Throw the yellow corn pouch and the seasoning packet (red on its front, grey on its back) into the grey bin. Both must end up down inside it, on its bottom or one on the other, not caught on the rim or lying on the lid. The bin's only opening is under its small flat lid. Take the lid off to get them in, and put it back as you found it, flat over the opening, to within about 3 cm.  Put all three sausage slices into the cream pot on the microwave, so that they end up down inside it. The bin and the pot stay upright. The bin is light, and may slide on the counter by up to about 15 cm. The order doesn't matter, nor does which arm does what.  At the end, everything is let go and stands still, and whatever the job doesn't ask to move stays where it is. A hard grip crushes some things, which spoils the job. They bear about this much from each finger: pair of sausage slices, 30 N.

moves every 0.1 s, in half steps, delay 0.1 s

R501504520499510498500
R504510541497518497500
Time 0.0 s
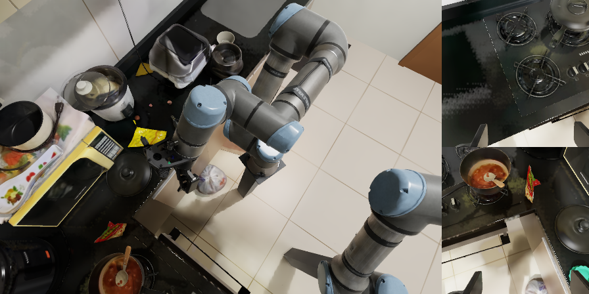C571 R463669280463589473442501581087 L563670133460589477444496582088

R507520584496538493500
R508528620495554491500
R513538658492572488500
R515544685491584487500
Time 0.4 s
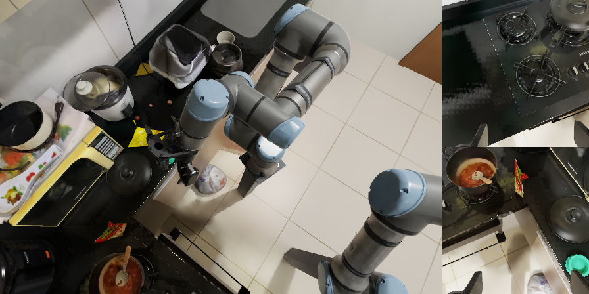C571 R463671290462590477456504590087 L563670133460589477444496582088

R519550703490594485500
R520552713488598484500
R522552719488600484500
R524554720488602484500
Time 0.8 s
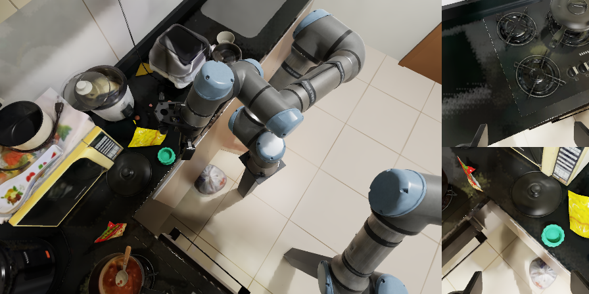C571 R465676311461591487489509599087 L563670133460589477444496582088

R525554722487602482500
R525554722487602482500
R524554720489602481500
R524554720487602482500
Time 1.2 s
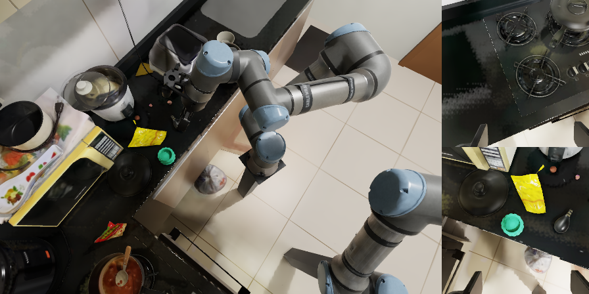C571 R467682338464593499531513594087 L563670133460589477444496582088

R521552720490602482500
R515548719488602484500
R510544719488602484500
R504540719488602484500
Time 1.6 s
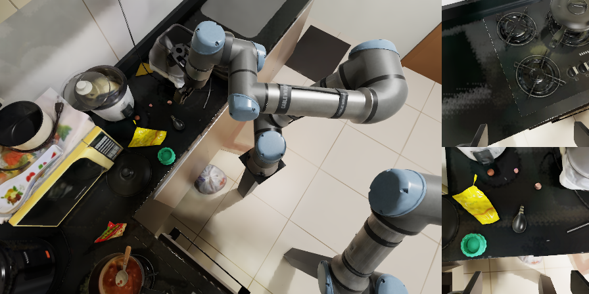C571 R469689364473596508568513572087 L563670133460589477444496582088

R497536717488602484500
R490534718488602484500
R483530716488602484500
R477528715488602484500
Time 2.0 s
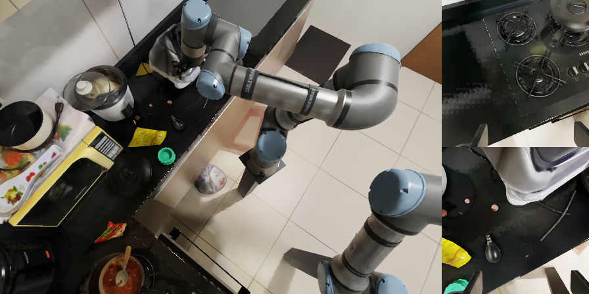C571 R469693389484598512592510537087 L563670133460589477444496582088

R470524713490602482500
R467524713490602482500
R468522702490598482500
R468522692488594484500
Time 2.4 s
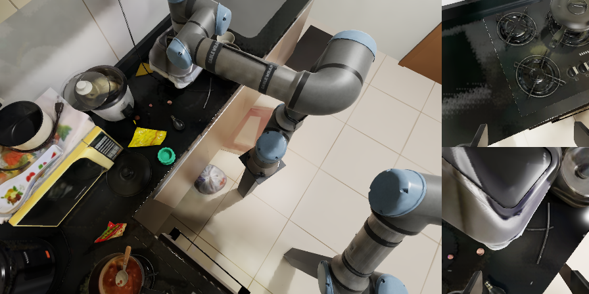C571 R464696418498599511599503490087 L563670133460589477444496582088

R474518663491578487500
R479516635492566488500
R488512593496544493500
R492508558498528494500
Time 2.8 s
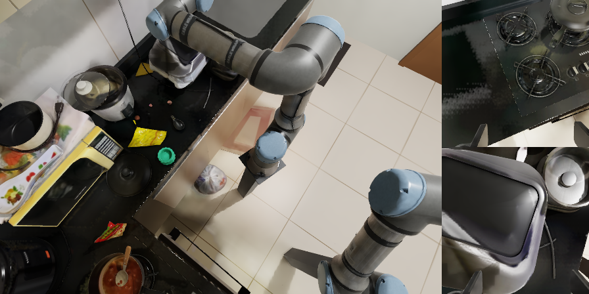C571 R461698435506600507592497462087 L563670133460589477444496582088

R496504532499514498500
R499502517499508498500
R499502508
R501502504
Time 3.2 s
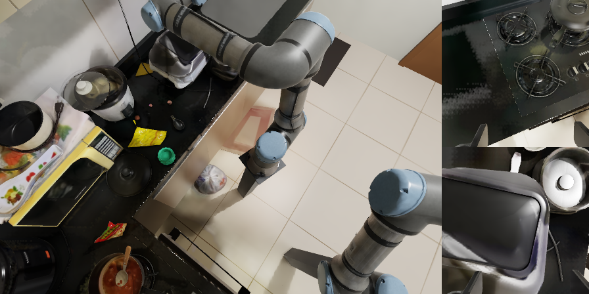C571 R461699440508600506589495454087 L563670133460589477444496582088

R500500503
R500500500
hold
hold
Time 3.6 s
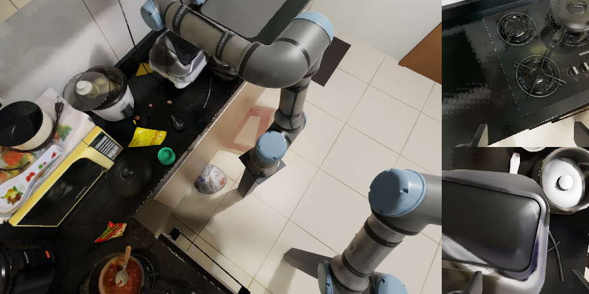C571 R461699440508600505588495453087 L563670133460589477444496582088

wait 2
R489518496
R476536494
R454568490500502500500
R436596487
R424618486500504500500
R416632485500506500500
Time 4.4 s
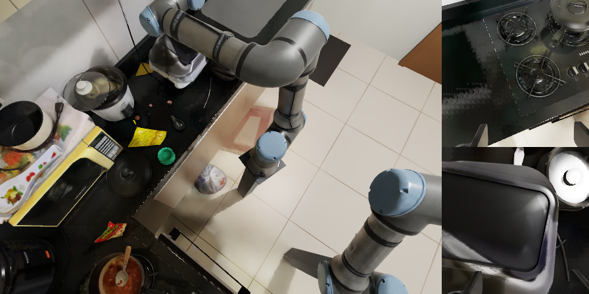C571 R456705440508600505588495452087 L563670133460589477444496582088

R421628489
R430620492
R448594495
R465572496
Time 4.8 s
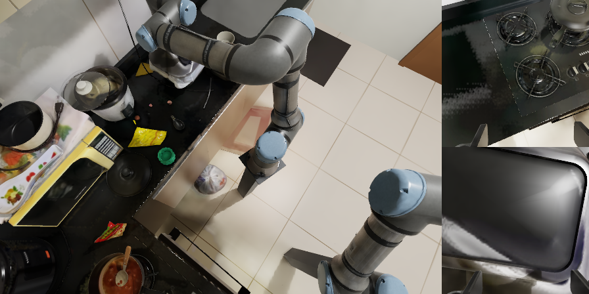C571 R446722438508600505587495450087 L563670133460589477444496582088

R479548497
R489534499
R494524500
R497520500
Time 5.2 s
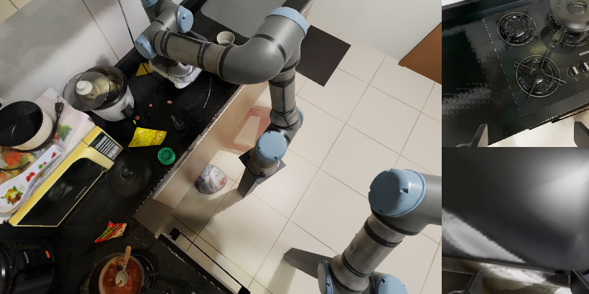C571 R444727438508600505587495450087 L563670133460589477444496582088

R499514498
R499510498
R499506498
R499504498
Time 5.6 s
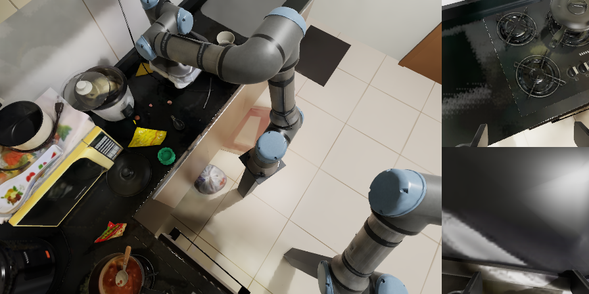C571 R444729438508600505587495450087 L563670133460589477444496582088

hold
hold
hold
hold
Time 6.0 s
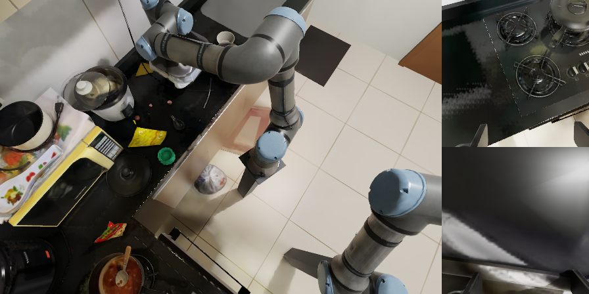C571 R444729438508600505587495450087 L563670133460589477444496582088

hold
hold
hold
R500502500
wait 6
R503502503500508500500
R504502505500514500500
R505502509500524500500
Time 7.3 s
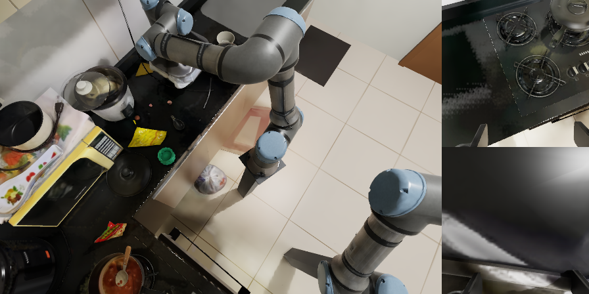C571 R444729438508600505586495449088 L563670133460589477444496582088

R508502512500530500500
R507502515500534500500
R509502516500536500500
R510502518500536500500
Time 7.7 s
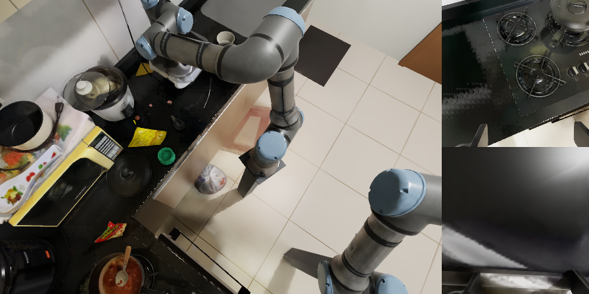C571 R444729439509600504579496439088 L563670133460589477444496582088

R511502519499536498500
R511502519499536498500
R511502519499536498500
R513502518500538500500
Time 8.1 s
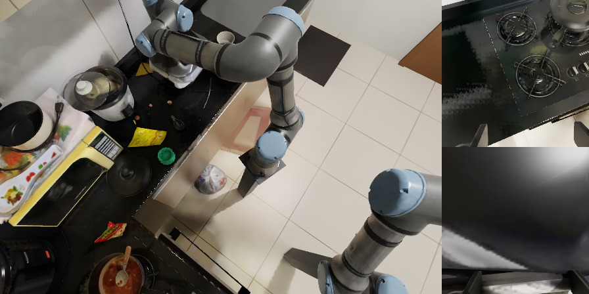C571 R445729441509600503571496429088 L563670133460589477444496582088

R513500518500538500500
R513500518500538500500
R514498517500536500500
R515472514502528499460
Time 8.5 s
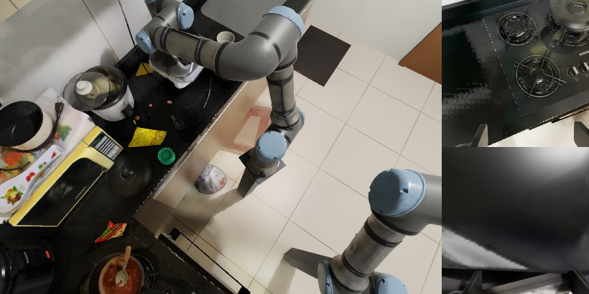C571 R446729443509600501559496419088 L563670133460589477444496582088

R516444510503518500460
R544438502517506514460
R571436497531498526490
R606444491547490542460
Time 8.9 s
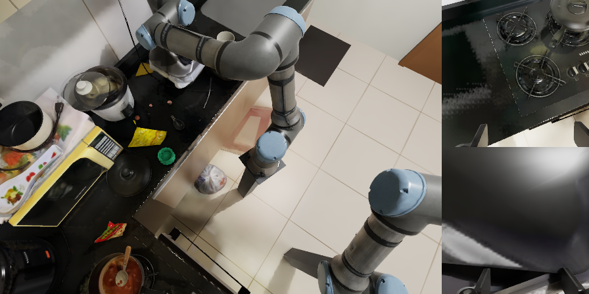C571 R448725443508600502552498414066 L563670133460589477444496582088

R633452486559486552474
R652458480568482560485
R663460478573482563484
R662462476572482562495
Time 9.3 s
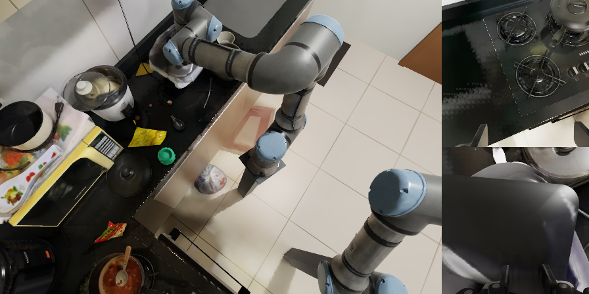C571 R462720442488596524554526420034 L563670133460589477444496582088

R656464476569482559500
R632468478559486550500
R611472481549488542500
R575478486535492528500
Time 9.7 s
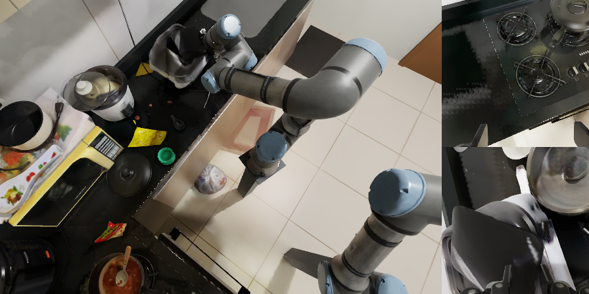C571 R480716440463580547548559436032 L563670133460589477444496582088

R547484491523494517500
R527488495512498508500
R514490498507498505500
R508492501
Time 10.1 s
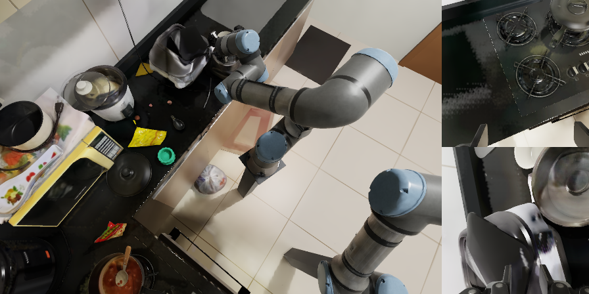C571 R487715438455571554544570445032 L563670133460589477444496582088

R506494500
R503496500
hold
hold
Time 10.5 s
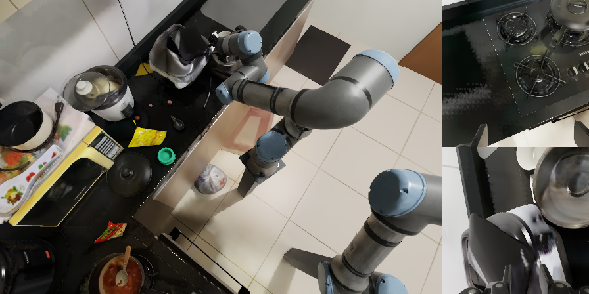C571 R487714438454570555544571445032 L563670133460589477444496582088

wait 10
R500508500508498506500
R500514500515496514500
R499528498527494525500
R500540497537490534500
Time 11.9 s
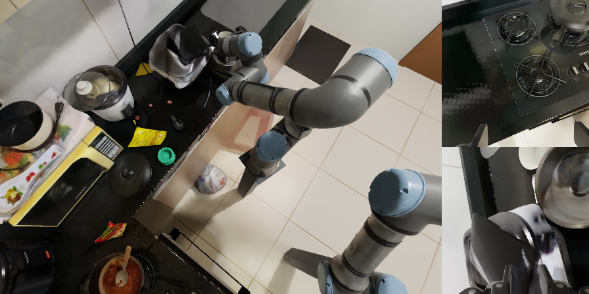C571 R487714438452567556542574448032 L563670133460589477444496582088

R500548497545488540500
R502552493552486545500
R499550496551486543500
R496550498551486543500
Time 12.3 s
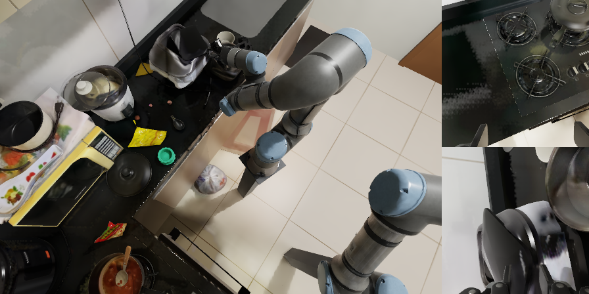C571 R486720439441550564532587462032 L563670133460589477444496582088

R482542513540490534500
R471534525528492523500
R463524534517496514500
R459514541509498508500
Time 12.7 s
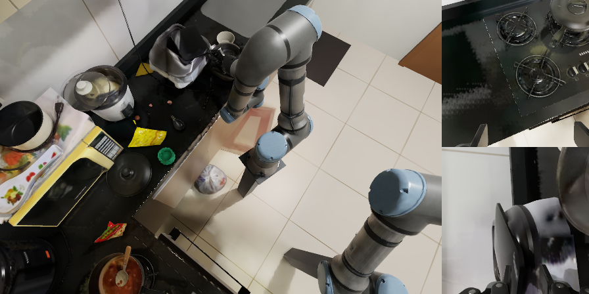C571 R484725440432530567521595479032 L563670133460589477444496582088

R468508533505500503500
R477504522
R486502512501500502468
R494500505500500500468
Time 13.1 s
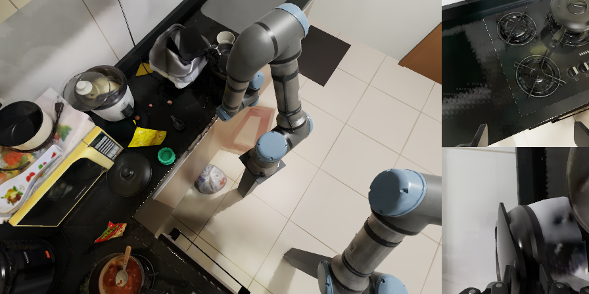C571 R480726444431526568519597482032 L563670133460589477444496582088

R497500503500500500468
hold
R500500500500500500482
R502502499500500500485
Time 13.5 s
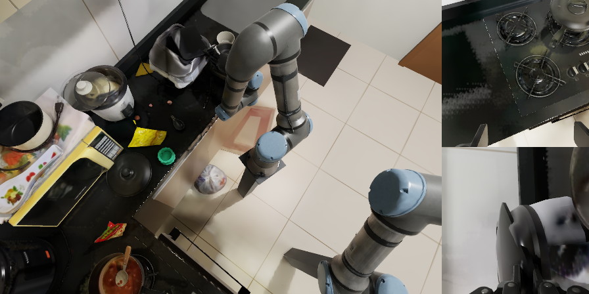C571 R479726445431526568518597482014 L563670133460589477444496582088

R502502499500500500486
R502502499500500500486
hold
hold
hold
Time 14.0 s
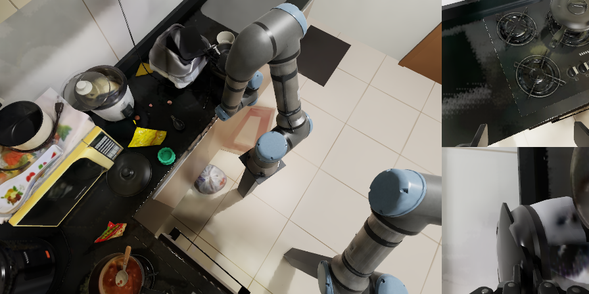C571 R479726445431525568518597482014 L563670133460589477444496582088

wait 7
R503482497
R506460495
R513424491
R519392489
R559392489500500500487
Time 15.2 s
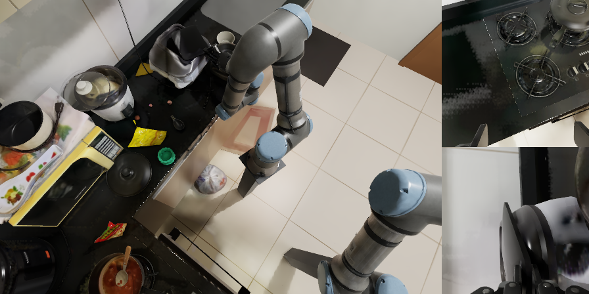C571 R479722445431526568518597482012 L563670133460589477444496582088

R597402490500500500488
R644434495500500500490
R679460496500500500490
R702482498500502500490
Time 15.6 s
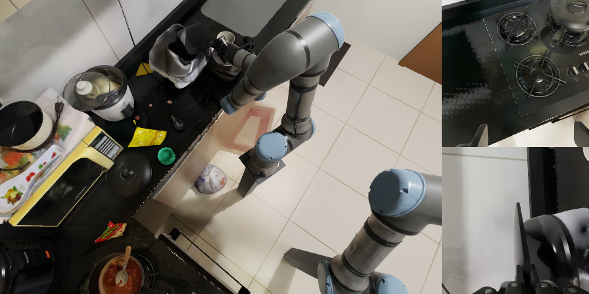C571 R489711444431526568519596481009 L563670133460589477444496582088

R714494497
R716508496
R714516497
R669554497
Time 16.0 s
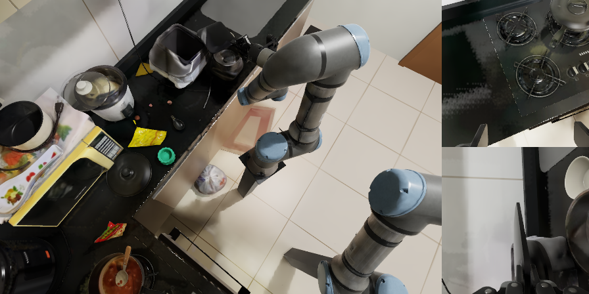C571 R514710444432527568519596481008 L563670133460589477444496582088

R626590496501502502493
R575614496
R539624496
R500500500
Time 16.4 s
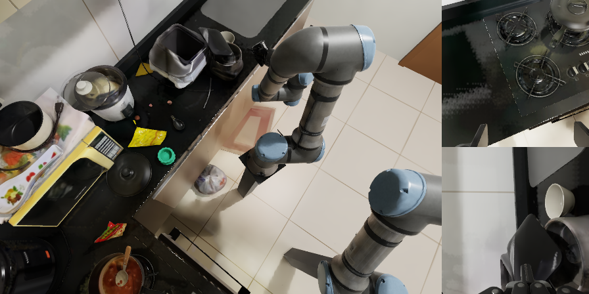C571 R531720444432526569518596481000 L563670133460589477444496582088

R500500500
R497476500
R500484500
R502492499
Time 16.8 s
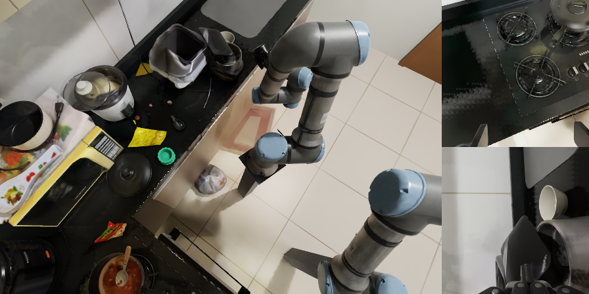C571 R531722444432526569518597481000 L563670133460589477444496582088

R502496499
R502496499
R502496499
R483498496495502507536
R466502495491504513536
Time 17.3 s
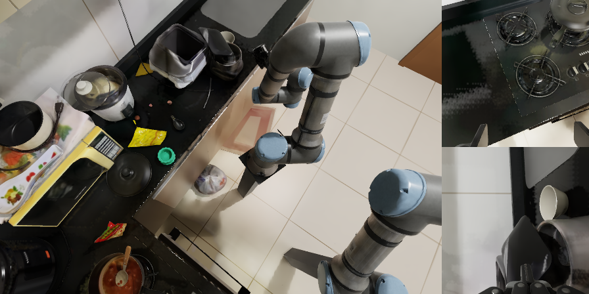C571 R531722444432526569518597481000 L563670133460589477444496582088

R434508491483508526536
R410514488476512534536
R392520485473514542522
R382522483468516546506
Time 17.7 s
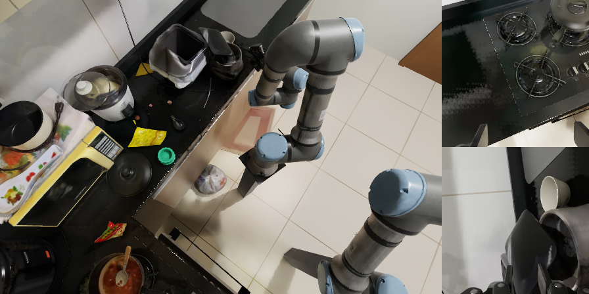C571 R525722443432524569509596475032 L563670133460589477444496582088

R378522484468516549500
R375522484467516550500
R386520485471514546500
R399518484474512541500
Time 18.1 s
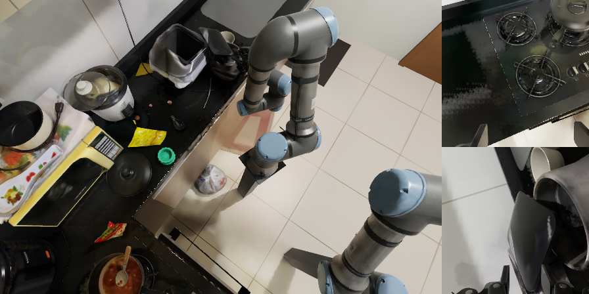C571 R509725441433519571486591461036 L563670133460589477444496582088

R429514488482510528500
R454510492487506519500
R475506495492504509500
R487504498495502504500
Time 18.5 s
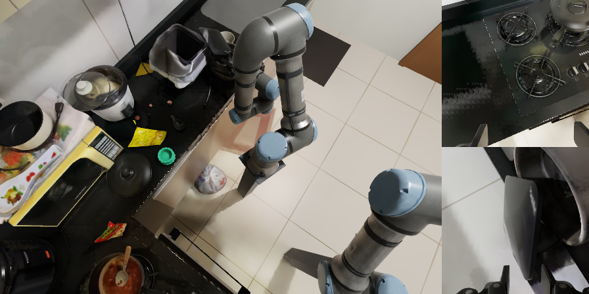C571 R501726440433517572474586456036 L563670133460589477444496582088

R493504498
R497504500
hold
hold
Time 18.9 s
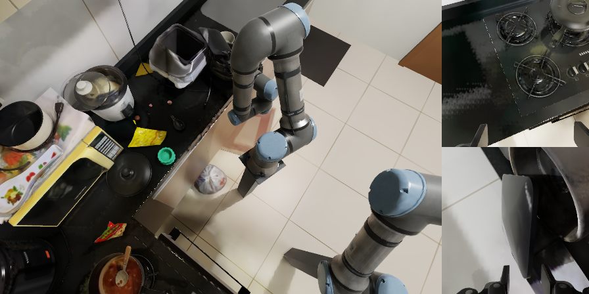C571 R500727440433517573473585455036 L563670133460589477444496582088

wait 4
R491504511
R483508520
R474512528
R468514533501500502500
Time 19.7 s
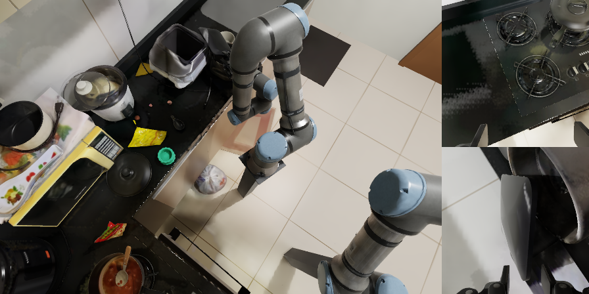C571 R499728441433517573473585455036 L563670133460589477444496582088

R466512534
R466510534
R466510534
R466508534
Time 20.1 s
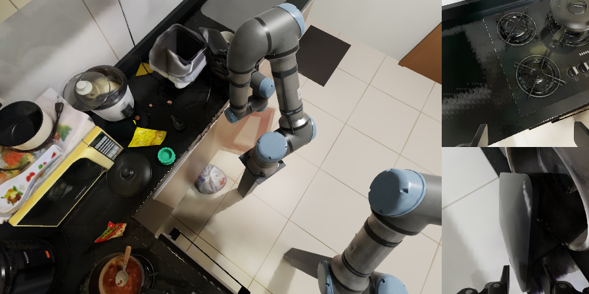C571 R495729445433517573473585455036 L563670133460589477444496582088

R475506527
R482504519
R491502511500500500464
R494502505500500500464
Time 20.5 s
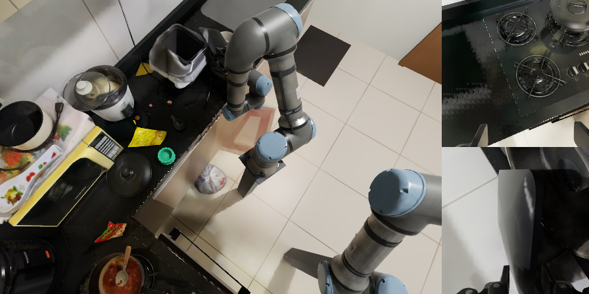C571 R492730448433516573473585456036 L563670133460589477444496582088

R497502503500500500464
hold
R497500500500500500478
R499502498498500501484
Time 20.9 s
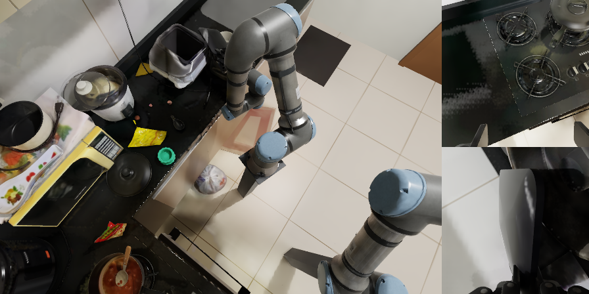C571 R492729449433516573472585456015 L563670133460589477444496582088

R499502498497500500485
R499502498497500500485
hold
hold
hold
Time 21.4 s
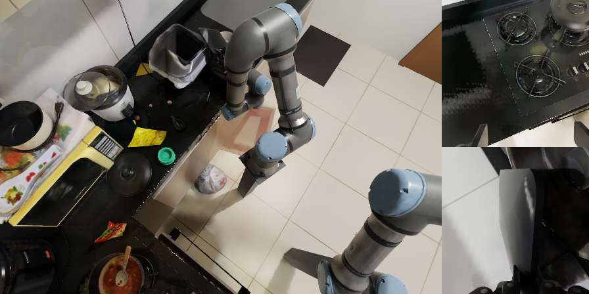C571 R492729449433516573472585456015 L563670133460589477444496582088

hold
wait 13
R506482498505496493490
R510460496508494488490
R519434494514490480490
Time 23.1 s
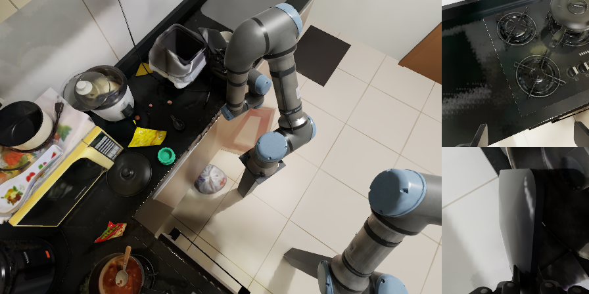C571 R492729449433517573473585456015 L563670133460589477444496582088

R529414491519488473490
R551418482524486466488
R571426473528484462490
R592452463530484458490
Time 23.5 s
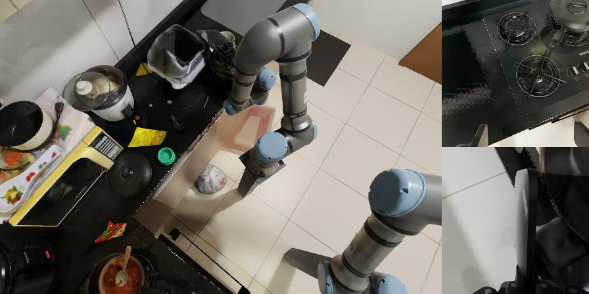C571 R495721448432519571484591461009 L563670133460589477444496582088

R607474455530482458490
R616494450530482458490
R620506446528482460490
R604532452525486465490
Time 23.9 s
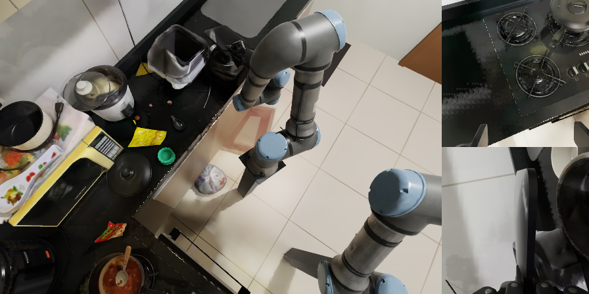C571 R508717442430523568506596473009 L563670133460589477444496582088

R585554458520488472490
R555574469516492481490
R531588478509494489490
R517588486506498495490
